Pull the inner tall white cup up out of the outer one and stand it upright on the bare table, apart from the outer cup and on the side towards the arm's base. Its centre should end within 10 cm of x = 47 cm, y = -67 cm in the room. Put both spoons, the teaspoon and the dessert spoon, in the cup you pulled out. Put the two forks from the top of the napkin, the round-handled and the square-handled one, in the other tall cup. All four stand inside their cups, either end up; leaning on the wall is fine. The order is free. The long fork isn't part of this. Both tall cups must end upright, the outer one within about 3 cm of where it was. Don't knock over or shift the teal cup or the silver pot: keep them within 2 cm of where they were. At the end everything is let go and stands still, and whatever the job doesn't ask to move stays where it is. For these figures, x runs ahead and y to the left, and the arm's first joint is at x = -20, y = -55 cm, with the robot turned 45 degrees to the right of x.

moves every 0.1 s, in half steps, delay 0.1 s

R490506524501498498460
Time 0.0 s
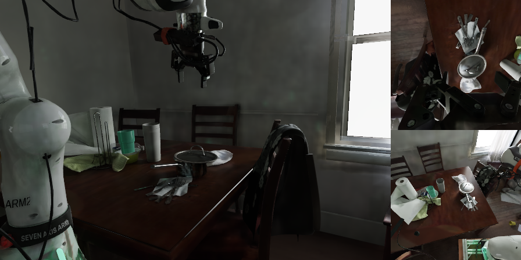C512 R500511464495596527421479558088e412440369

R481510546499494497460
R470516572499492496460
R465520588499492496460
R466520590499494496469
R468520591501494496478
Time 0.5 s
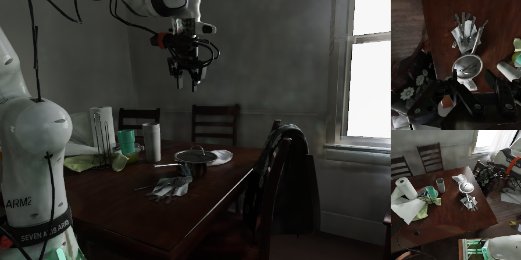C512 R494514474495596526417482553048e413439371

R470516593502494494488
R469514595502496494500
R480506574
R480506575501498496500
R478506579501496496500
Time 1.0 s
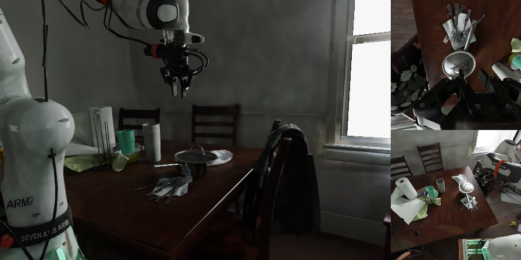C512 R487519488497597526414485548035e416439377

R473510590502496494500
R480506574
R478510575502498494500
R479510577502496494500
R473512588502494492500
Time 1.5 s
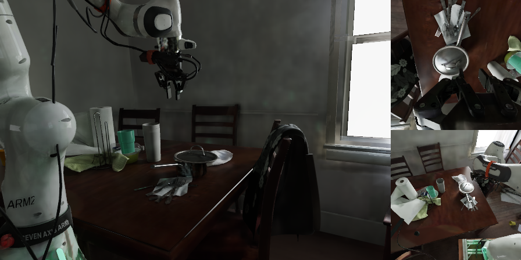C512 R481522500498596527411486544035e418439383

R481508572500496494500
R480510574500496494500
R479512577501496492500
R473514588501496490500
R481510572501498492500
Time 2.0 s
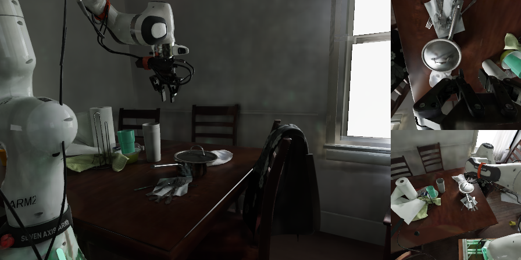C512 R474525513500596528409488539035e421440389

R478512575502498492500
R478512579502496492500
R472514587503496490500
R479510571502498492500
R476512574502496492500
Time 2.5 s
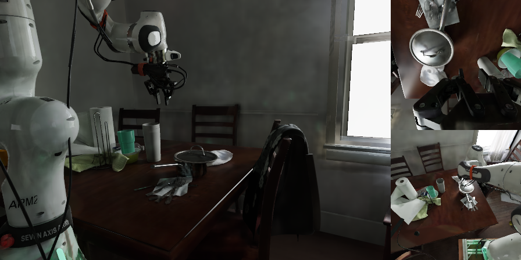C512 R467529525502596529407491535035e423442397

R477514579502496492500
R471516589505494491500
R478510575504498493500
R473514577504496493500
R471514581504496493500
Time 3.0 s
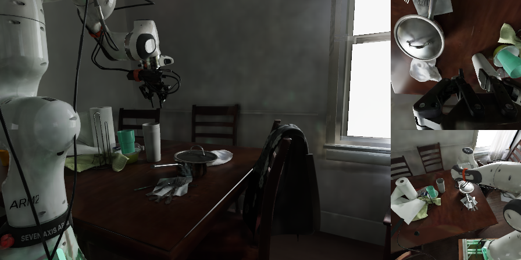C512 R461533536503595530405494530035e425444405

R466516590505496491500
R476512574504498493500
R473514577504496493500
R471516581507496492500
R465518589508494490500
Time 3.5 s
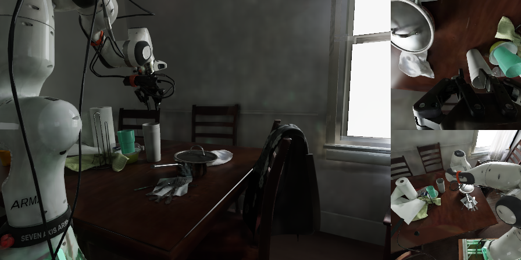C512 R454537547505594532403497525035e426448413

R472512573506496494500
R469516576506496494500
R469516582507496492500
R464518591509496492500
R471514575506498494500
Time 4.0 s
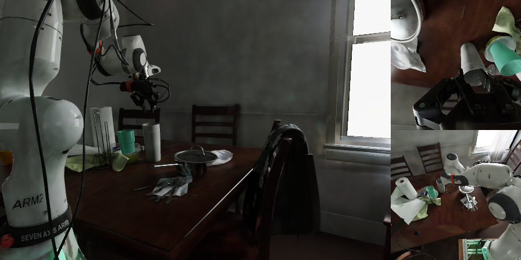C512 R446542559507593536402500520035e427452421

R471516577508496494500
R473516575509496492500
R473514575509496492500
R475514570509498492500
R486506554506500494500
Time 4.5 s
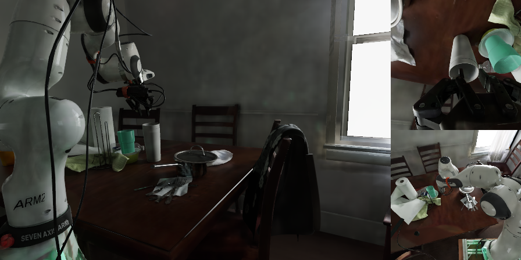C512 R438546569508592539401502515035e427457428

R495506549506502494500
R499504542506502494500
R500504540506502496500
R498506537506502496500
R499504535506502496500
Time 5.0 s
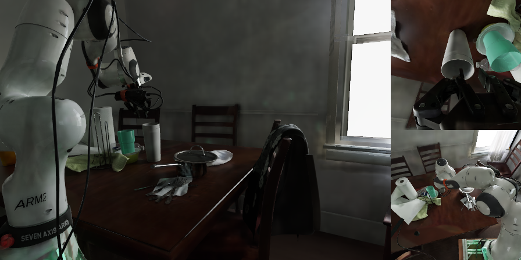C512 R436549574508591540401503514035e426461433

R500504534504502495500
R500504532504502495500
R500502532504502495500
R501500528506502496500
R505496523506502496500
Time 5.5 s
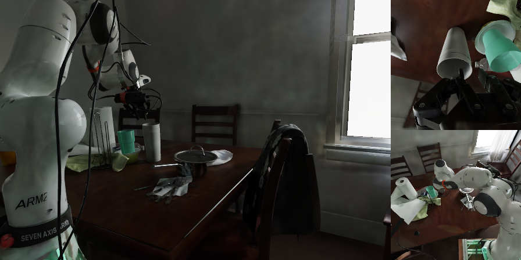C512 R434551576509591541401504513035e426463435

R506494519504502495500
R509492518503504497500
R507490517
R508490515
R506494513
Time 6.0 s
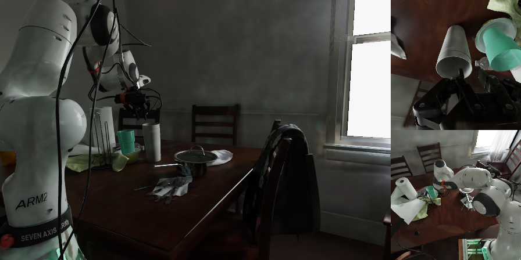C512 R435551578510590542401504514035e426464436

R504498508
R501500504
hold
hold
hold
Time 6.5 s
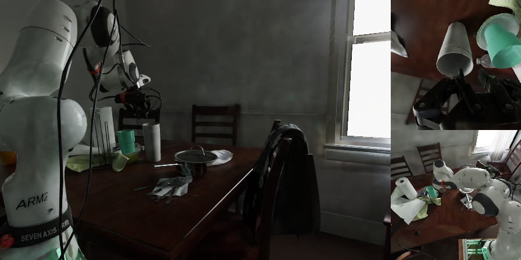C512 R435551579511590543401505515035e425465437

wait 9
R499504510
R497508522
R495518534
R493528546
R495540541
R497544535
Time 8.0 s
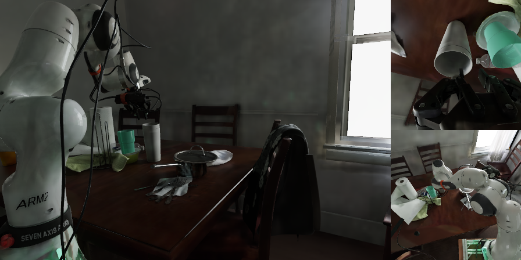C512 R434553582511590542401505515035e425467439

R500542525
R502528520
R501520517
R501516515
R499516515
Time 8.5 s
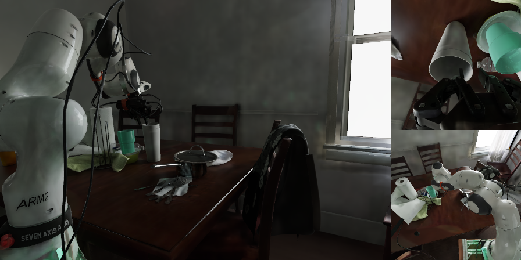C512 R434559584511591540401505515035e425471442

R499518515
R499520515
R499520515
R499514515
R499508515506500500500
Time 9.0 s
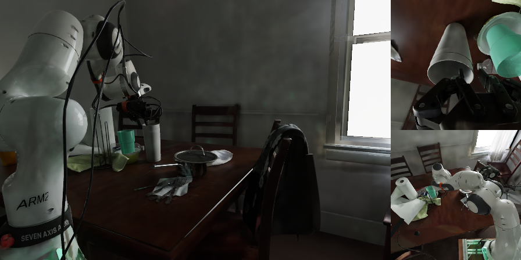C512 R434562584511591540401505515035e425472443

R500504513506500500500
R500502513
R500502513
R500502513
R501504509
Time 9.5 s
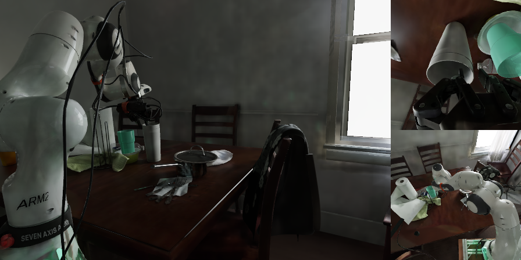C512 R434562585511590541401505515035e425473444

R500504506
hold
hold
hold
hold
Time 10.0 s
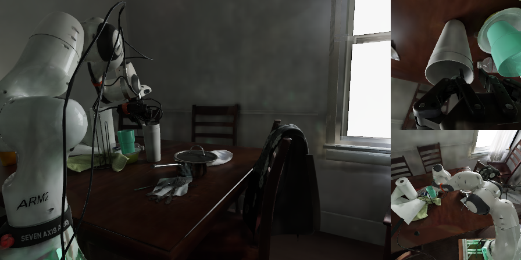C512 R434563585511590543401505515035e425474444

R500498500500500500464
R500498500500500500464
R501498498500500500468
R501500498498500499477
R501500498498500499487
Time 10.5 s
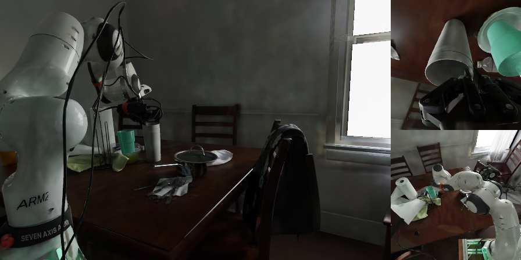C512 R434563586511590543401505515005e425474444

R501500498498500499495
R501500498498500499495
R501500498498500499495
hold
hold
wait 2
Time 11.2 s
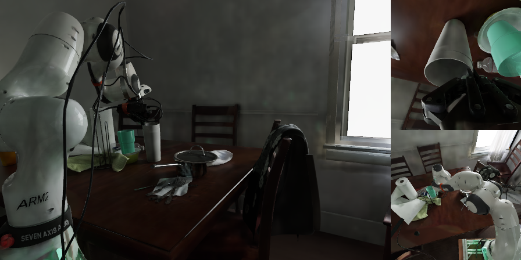C512 R434563585511590542401505515005e425474444

hold
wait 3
R500488500
R500474500
R500448500
R499424497
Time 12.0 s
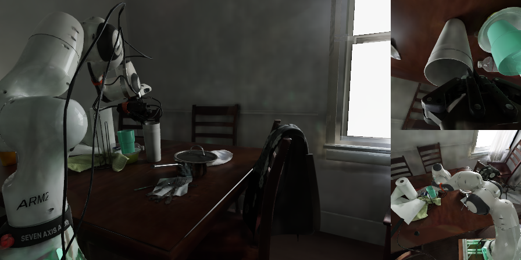C512 R434561586512590542401506515005e425473444

R497406495
R494396492
R493394489
R489396488
R489400488499494504495
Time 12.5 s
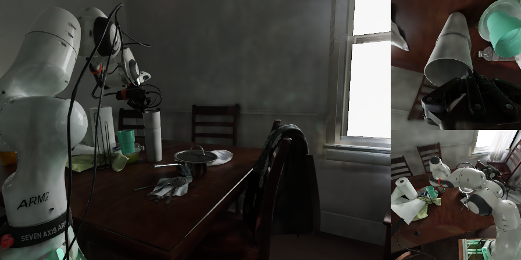C512 R436543587514589542402508517005e424469441

R487402489498494506495
R484404491498492506495
R484402491500492506495
R484400493500492506495
R484396491498492508495
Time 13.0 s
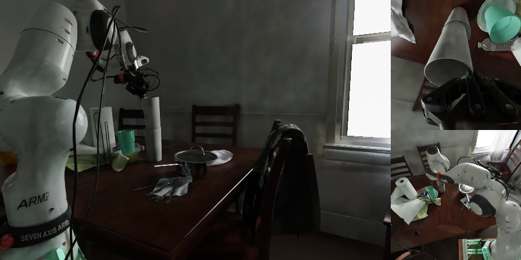C512 R436525586515589543402508518005e423466438

R483400480498492508495
R483404469498492508495
R484426444500490506495
R484446421498490506495
R486472426498490506495
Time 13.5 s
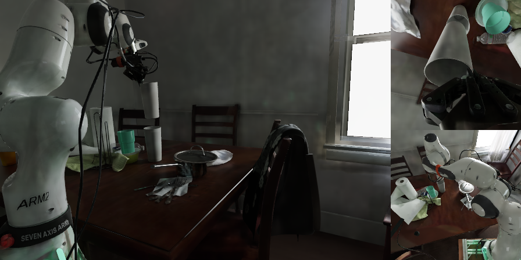C512 R436507583515589543402507518005e423462434

R488494408496490505495
R488506395498490506495
R488512382498490506495
R486512401500492506495
R485522396501492504495
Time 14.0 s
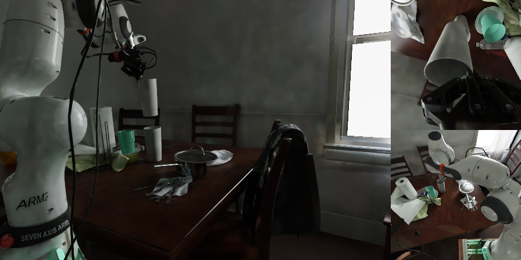C512 R437506570514590541402507518005e422453423

R484534394503492505495
R483540402503492505495
R486558407503492505495
R488572414503492505495
R488574427503492503495
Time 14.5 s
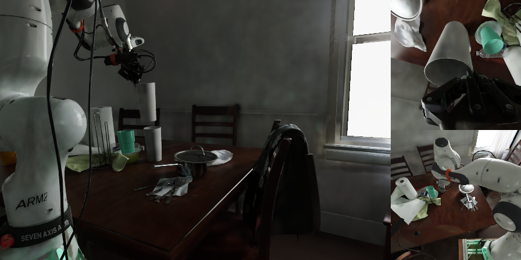C512 R436512557514590541402507518005e421447412

R488584439503492503495
R489590450503492503495
R492596460503492503495
R494574467503494503495
R497576472503494503495
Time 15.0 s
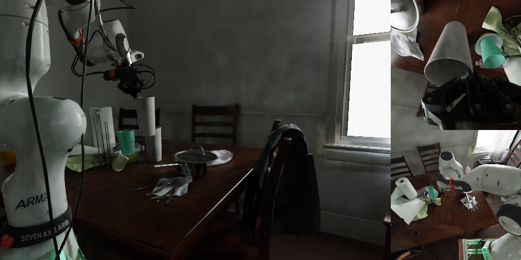C512 R435528551512590541402506516005e420445409

R497580478504496501495
R497592482504496501495
R499578485
R500582487
R499584489
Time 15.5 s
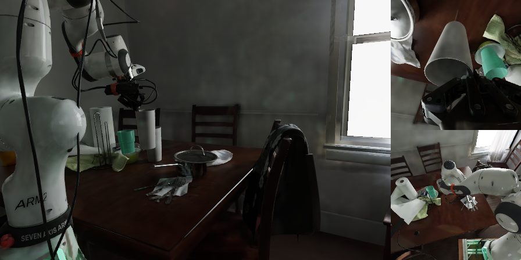C512 R435543549511591541401506515005e421447412

R499590489
R497578489
R497570491
R494558492
R494550492
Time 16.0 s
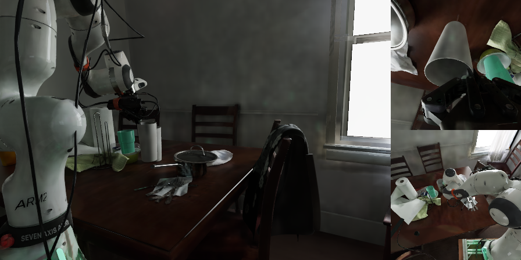C512 R436557549511591541401506515005e423450417

R492542491
R495536490
R495528490
R495524490
R495522490
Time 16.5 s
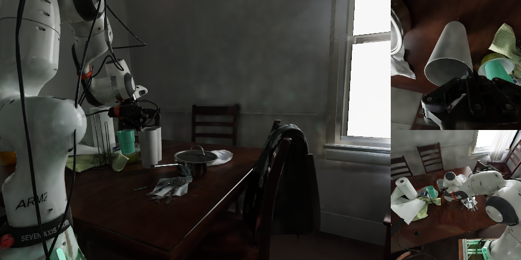C512 R436563549512591541401506515005e423452421

R493522489
R493522489
R494518487
R494512487
R495506488
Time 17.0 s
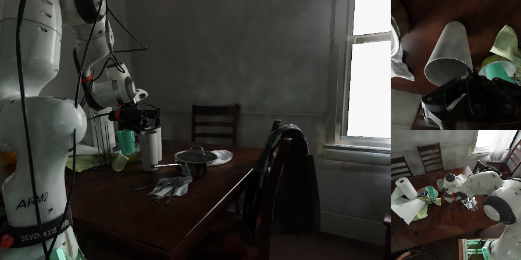C512 R436567549512591541401506515005e423453422

R495502488
R495502488
R495502488
R497500489
R499498489
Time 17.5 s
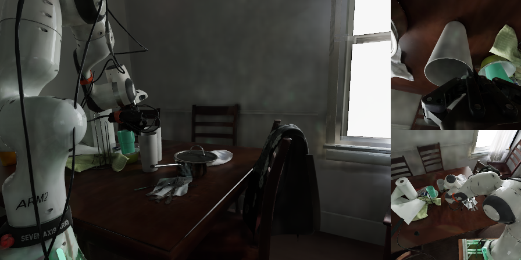C512 R435567549511590543401505514005e424453422

R499498491
R498498493
R499498496
hold
hold
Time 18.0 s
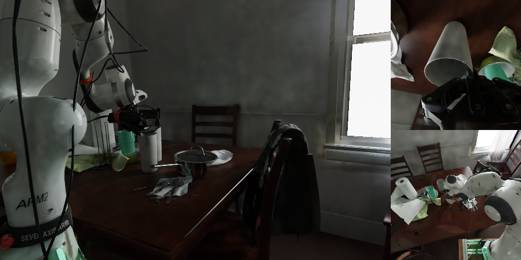C512 R435567548511590543401505515005e423452422

hold
hold
R499498502500500500530
R499498502500500500530
R499498502500500500528
R499500502500500500519
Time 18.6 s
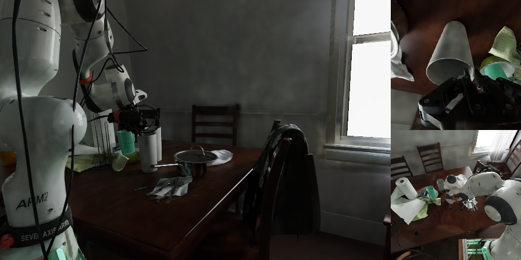C512 R435567548511590543401505515025e423452421

R500502500500500500510
hold
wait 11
R499478502
R499456502
R499426502
